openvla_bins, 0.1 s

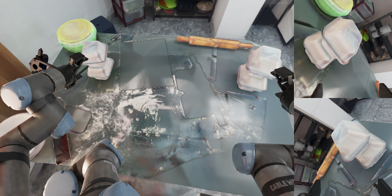R 468 -56 559, 23 -45 86, 44 84 32, 88. L -277 -135 673, 20 -42 88, 48 -75 -46, 87. Camera 781, -6 -50 -86

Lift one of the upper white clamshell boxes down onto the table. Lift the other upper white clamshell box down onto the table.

130 128 132 132 127 134 255 128 128 132 129 129 120 254
